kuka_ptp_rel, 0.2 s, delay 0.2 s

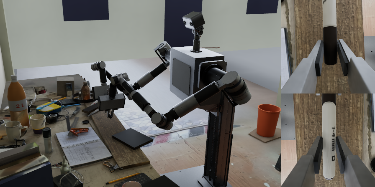R joints 142 -80 -100 -86 46 128 -60, 553 -222 92, 0 35 -94, 100 0 0, 15. L joints -141 -109 153 -73 -46 86 16, 553 -149 90, 0 -43 -90, -100 0 0, 16. Torso joints 550. Base. Camera 935 1501 849, -31 -89 -34, -94 33 0

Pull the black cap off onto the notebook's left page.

R: PTP_REL {A1 0.02, A2 0.00, A3 -0.06, A4 0.00, A5 -0.06, A6 -0.06, A7 0.02}
R: GRIP(0.0)
L: PTP_REL {A1 0.43, A2 1.66, A3 -0.24, A4 -2.37, A5 -0.24, A6 0.79, A7 -0.22}
L: GRIP(0.0)
SET_base({forward 0.0, left 0.0, turn_left -0.05})
